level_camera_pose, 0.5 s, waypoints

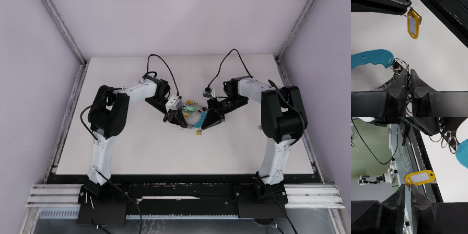R 97 715 364, -91 29 -30, 23 94 24, 3. L 18 751 389, 82 24 -52, -53 -3 -85, 2. Camera 853, -3 87 49, 100 3 0
R524679341409529470523594524003 L505688347582524448447497415002

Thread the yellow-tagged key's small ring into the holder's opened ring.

R524679341409530470523594524000 L505687347582524449447498415000
